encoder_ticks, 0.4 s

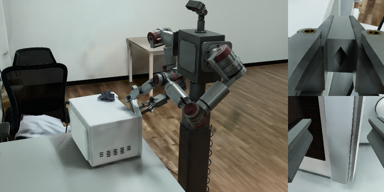R joints 83 -98 -140 -89 -79 59 83, 291 -145 142, 94 10 -31, 11 -99 0, 51. L joints 40 77 -36 -98 -47 56 -6, 401 -16 281, 21 -79 -57, -97 -26 0, 0. Camera 941 1739 977, -32 -88 -34, -94 34 0
2991,932,461,1032,1145,2723,2988,51,2501,2921,1639,928,1511,2683,1984,0

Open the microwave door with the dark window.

2969,972,438,985,1147,2723,2984,83,2533,2926,1649,955,1521,2638,2012,0
